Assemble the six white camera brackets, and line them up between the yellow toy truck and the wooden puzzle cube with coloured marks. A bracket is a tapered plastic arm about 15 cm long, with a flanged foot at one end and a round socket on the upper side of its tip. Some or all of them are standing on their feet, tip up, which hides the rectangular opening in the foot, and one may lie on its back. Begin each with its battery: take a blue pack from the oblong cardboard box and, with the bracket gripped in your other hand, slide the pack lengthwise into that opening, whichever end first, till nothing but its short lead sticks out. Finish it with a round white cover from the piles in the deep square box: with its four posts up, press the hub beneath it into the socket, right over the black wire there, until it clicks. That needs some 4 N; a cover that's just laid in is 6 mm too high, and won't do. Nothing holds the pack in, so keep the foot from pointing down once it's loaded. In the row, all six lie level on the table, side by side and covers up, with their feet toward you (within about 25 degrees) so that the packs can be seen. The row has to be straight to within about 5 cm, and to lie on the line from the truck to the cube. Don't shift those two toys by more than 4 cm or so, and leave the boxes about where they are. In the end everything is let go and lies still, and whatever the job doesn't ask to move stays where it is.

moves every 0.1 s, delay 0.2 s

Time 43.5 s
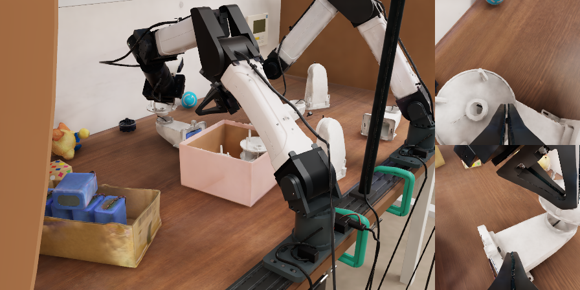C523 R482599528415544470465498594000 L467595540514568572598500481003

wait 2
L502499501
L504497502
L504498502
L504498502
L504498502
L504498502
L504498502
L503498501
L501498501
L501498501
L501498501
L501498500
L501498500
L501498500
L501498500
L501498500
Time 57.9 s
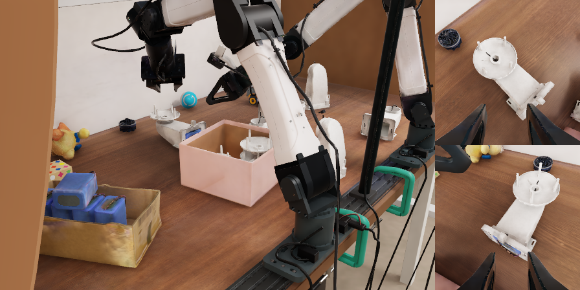C523 R491590526421560510521512597031 L465579517497575566599495511039

R502451507497519508506 L485468453503481503506
R500447508497519510506 L485469452503481503506
R498443508497519511500 L485471454503481503500
R498443508497519511507 L486473454503481504506
R498444507497519511507 L487475453502481504506
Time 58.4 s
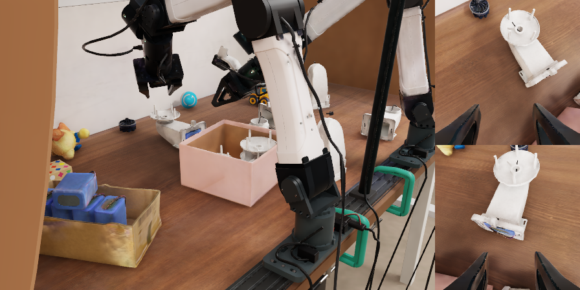C523 R497591525431568523542513590039 L461577499484578561594494533047

R498446507498519511500 L487476453502481504500
R498447507498519512506 L487478452502481504506
R499449507497520512506 L488480451502481503506
R500452507497519511500 L489481453502481503500
R499454506497519511507 L489483453501481504506
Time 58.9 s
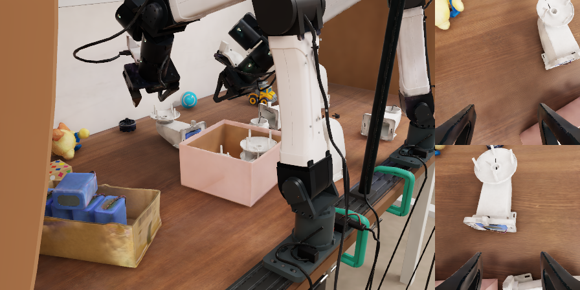C523 R500589525441573534561513578051 L457577482472580553585494553058

R498457506497520510507 L490485452501481504506
R498461506496519510500 L490487452500482504500
R497467506496519509506 L490488451500481503506
R499473505496520508506 L491489451500481503506
R498474504496519508500 L492491451500482503500
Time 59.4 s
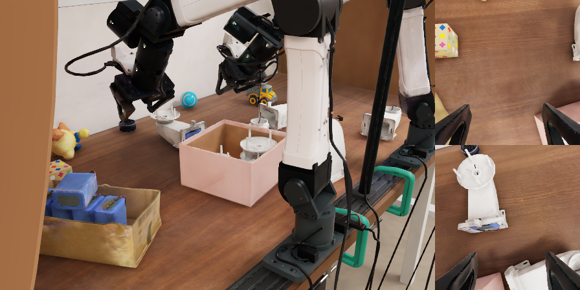C523 R504584525452576543577513562061 L453579465463582543571495570067

R498474504496519509507 L493493451500482504506
R498474504496519509507 L493494451500482504506
R498476504496519509500 L492494453500482504500
R497478503496519508506 L490494454500482505505
R497479503496519508506 L491496454499482505500
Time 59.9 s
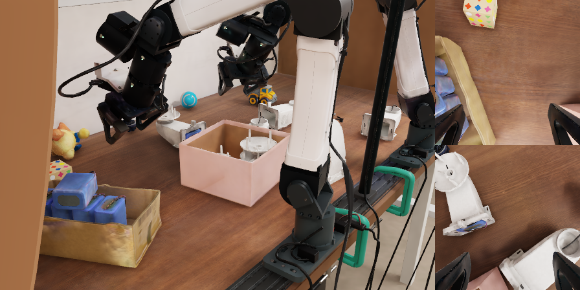C523 R508585525467581548589511543070 L451583446458585531553496585075

R497480503496519509500 L492498453499482505500
R497481502497520509507 L492500454499483504500
R498483502497520508507 L492502455498483504500
R497484502497519509500 L492503459498484504500
R498487502496520508506 L495513467498487500500
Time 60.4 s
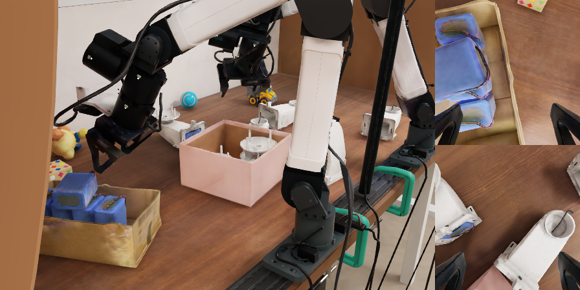C523 R511587524483585550597507522082 L447589429454587519534498594080

R499488501495522507506 L497523473497490496500
R496488501496519509500 L499523481498493495500
R496493500495520509505 L500511487498495498500
R500497500494522507505 L498497491499497502500
R500502499493524506500 L497492493500497504500
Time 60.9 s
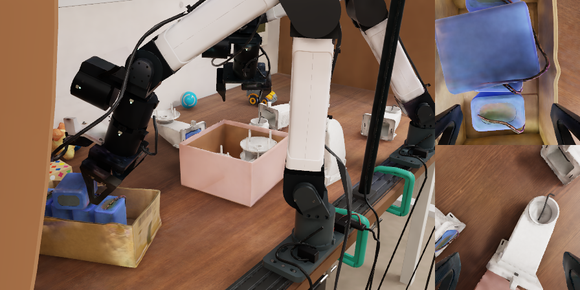C523 R515590524498587549600502499090 L447599421459591511524499597080

R499504500493523507500 L497492493500497504500
R498501500494520508500 L497492493500497504500
R497497502495518508500 L497492493500497504500
R496494504496515508500 L498492494500498504500
R495494504496513507500 L498492497500499503500
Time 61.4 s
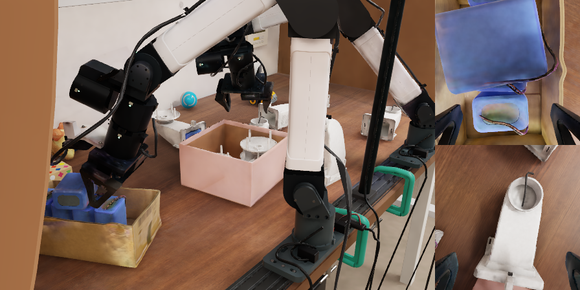C523 R519597521513589543597497476092 L447599420459590510523499597080

R496494504496512507500 L498492499500499503500
R496494504497511507500 L498493500
R496494504497511506500 L499496500
R495493504497509506500 L499498500
R494491505498507507500
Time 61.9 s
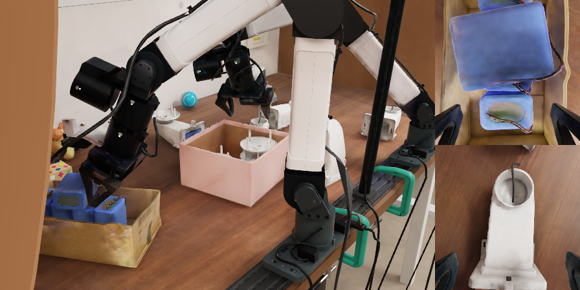C523 R520600520520590539594495465092 L446597419456589509521500598080

R493488505498505508500
R493486505499504507500
R493486505499503507500
R493486506499503507500
R493486506499503507500
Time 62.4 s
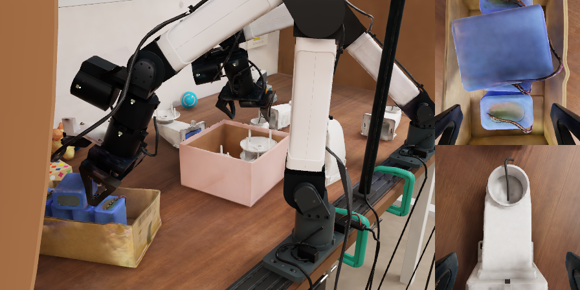C523 R520601520521590537592494462092 L446597419456589509521500598080

R493486505499503507500
R494488503500502506500
R496489500500500505500
R497490500500500504500
R498491500
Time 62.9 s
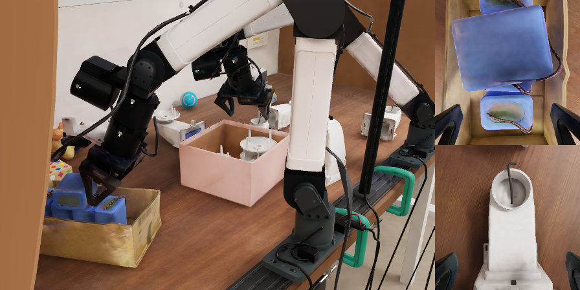C523 R519600522519591536591497459092 L446597419456589509521500598080

R500495500
hold
hold
hold
hold
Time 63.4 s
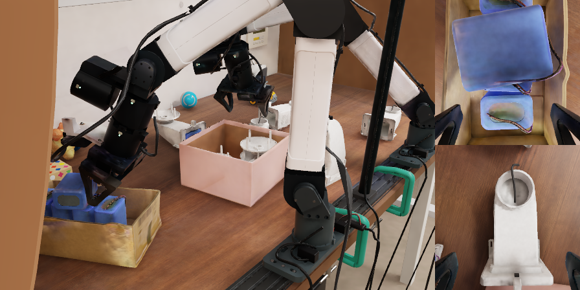C523 R519598522516592536591500459092 L446597419456589509521500598080

hold
L501503500500499499500
L501506499501498499500
L502511499500498497500
L504517498500499494500
L506523498499499492500
L507529498499499490500
L507527499499500491500
L507523499499500492500
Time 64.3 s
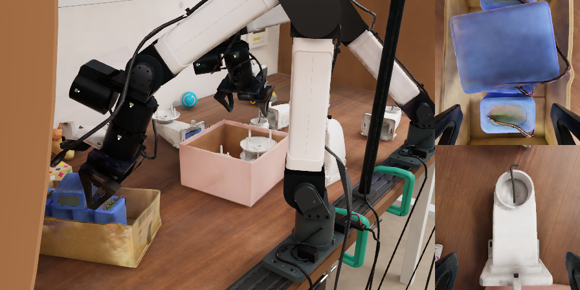C523 R519598522517592536591499459092 L446600419458590509520500598080

L506517499499500494486
L505514500500500495486
L504512500500500496493
L504512500500500496500
L504512500500500496500
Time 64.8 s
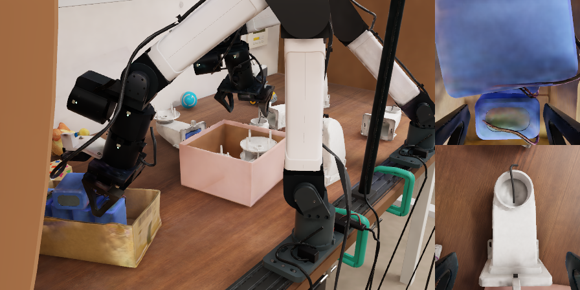C523 R519598522517592536591499459092 L447603419461592508520500598066

L505512500500500496500
L504509500500500496460
L502505500500500498460
L501502500500500499460
L501502500500500499460
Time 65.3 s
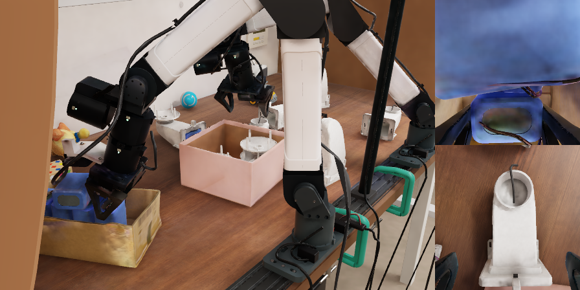C523 R519598522517592536591499459092 L448606419464593508520499598057

L501502500500500499460
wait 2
R505513503 L499493500500500502490
R511527506 L497484500501500505490
R513526506500500499500 L496482500501499506490
R514528510 L496471500501500507490
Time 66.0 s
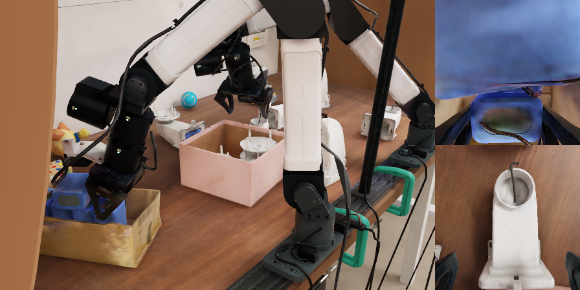C523 R520602522515592536591501459092 L448606419464593508520499598057

R510529512 L496460500501500508490
R509521510 L495459501501500509490
R507517510 L487448502502500512490
R501516510 L485440503502500512490
R501514509501499499492 L485434503502500512490
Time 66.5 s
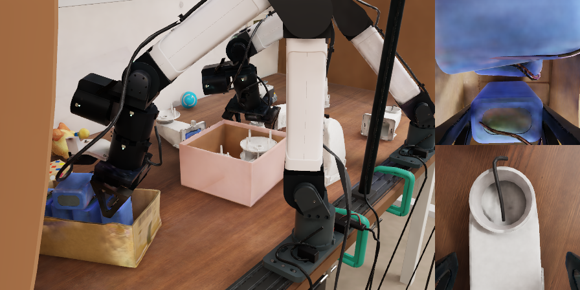C523 R524613525516592535591501458092 L451603418466594507520499598057

R504514507501499497492 L485432503502500513490
R505511504500498497486 L495438511504504515490
R503509503500498497490 L506444518506509516490
R504507503501498496460 L518451527508514517490
R502506503501499497460 L527460534509518516490
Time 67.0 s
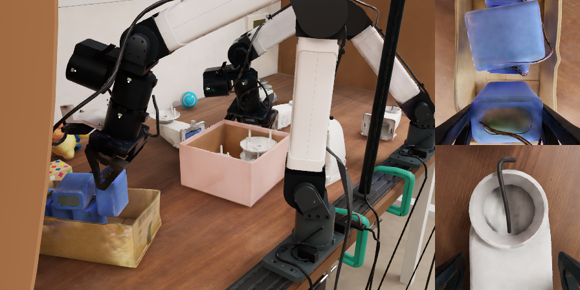C523 R524616527514592535591502458075 L450587418461592509520499598057

R501506502501499497460 L526472533508518512490
R502506502501499497460 L525474534509519513490
R501506502501499497460 L526474535509520514490
R501506502 L525474532508518513490
R504493504 L526472534509519514490
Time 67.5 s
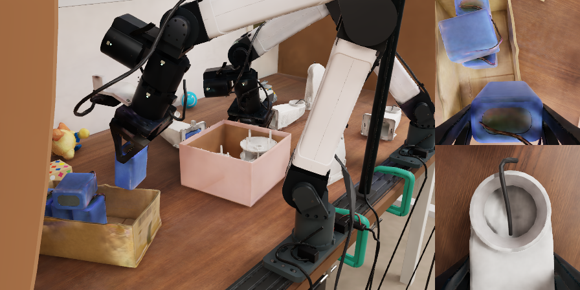C523 R524616527514592536591503458063 L461581428454586524537494593057

R508481506 L528472535510520514490
R508477507 L526474531509518512490
R507466508 L526473532509518513490
R507453508500500505490 L528474533510519513490
R504448507501500507490 L528476531509518513490
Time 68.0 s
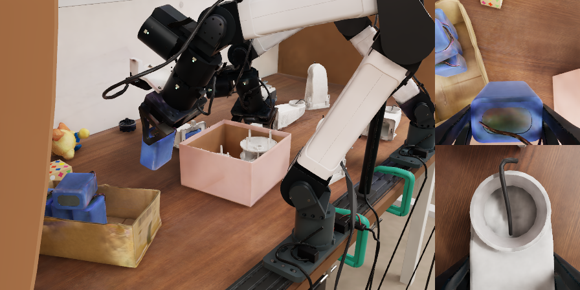C523 R528615529521591535591495458063 L471576437452579539554492584057

R500444504500499508490 L527475530510518513490
R497445501499498507490 L528475530509518512490
R495443499498498507490 L530475530509518512490
R492441495493495510490 L532474532511519513490
R490441490489493513490 L535473533511520513490
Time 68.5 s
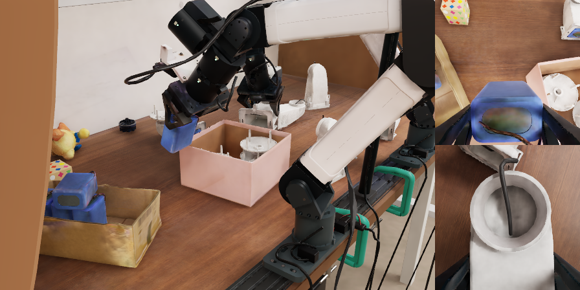C523 R531598531521591535591495460063 L481573448454571554570492571057

R491450488488492513490 L531476527510517511490
R492457485485491512490 L531475527511517511490
R493462482483489511490 L533475529511517512490
R494468483485490511490 L530476525510516510490
R493469482484489512490 L530476524510515510490
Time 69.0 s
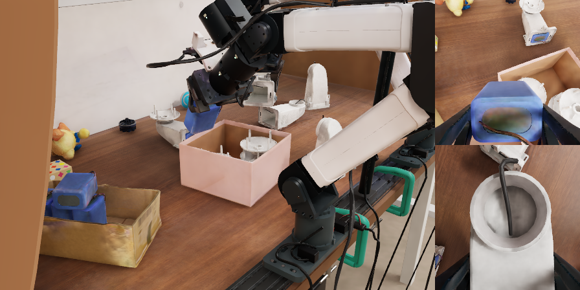C523 R528584529510596524595498469063 L493569459461560570585495552057

R494469480482488513490 L531476525511515511490
R494472482484490512490 L529476522510513510490
R495475480483489512490 L529476520510513510490
R494477479482488513490 L529475522511513511490
R494479480484489512490 L526476519511512510490
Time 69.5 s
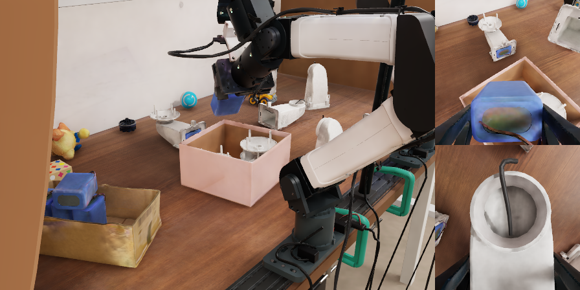C523 R526580525500600508598501480063 L505565469472552581594499533057

R495483480484489512490 L527476519510513510490
R495487479484489512490 L527476519510513510490
R496490480484489512490 L527477519510513510490
R498489483487492509490 L518482511507509508490
R498491483489493509490 L515484509507507508490
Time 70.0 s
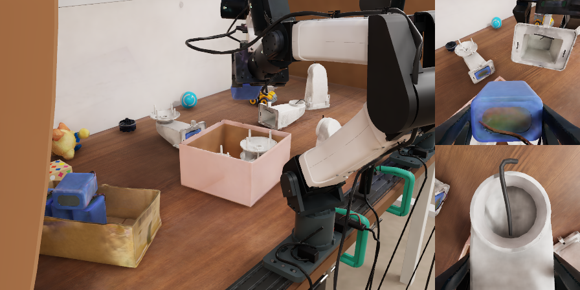C523 R524580521492599490599507492063 L516560478484541590599505516057

R497494484490494509490 L515482509507507508490
R499495485490494508490 L516481510507507507490
R500493486490495507490 L514482508507507507490
R499491487492496508490 L511480507508506507490
R498491488492497508490 L511480506508505506490
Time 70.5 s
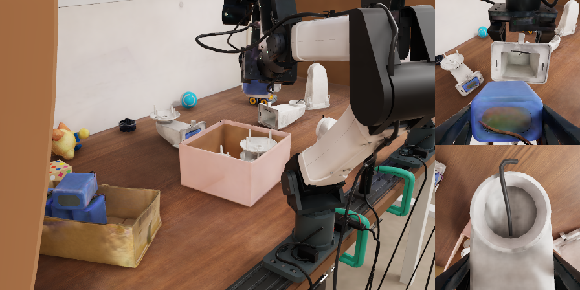C523 R524583519490598480600510498063 L521560482489539591599508508057

R499490488493497507490 L512482505507506506490
R499489489493497507490 L512482505507505506490
R498489489493497508490 L511482505507505505490
R498488490494498507490 L509483503506504505490
R499486491495499507490 L506483501506503504490
